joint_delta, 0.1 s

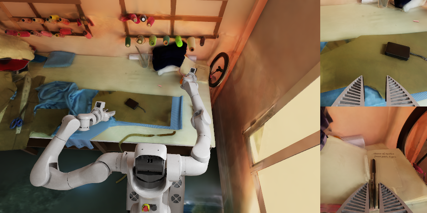R joints 11 -17 -43 -47 69 -33 -45, 870 -291 45, 75 -28 -60, -35 -94 0, 19. L joints 111 68 -76 -136 -119 63 34, 419 345 120, 63 -12 -76, -19 -98 0, 47. Camera -188 -49 1220, 52 3 -85, 6 -100 0

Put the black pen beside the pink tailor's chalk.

R499502499505500502505501 L500500500500500500500502
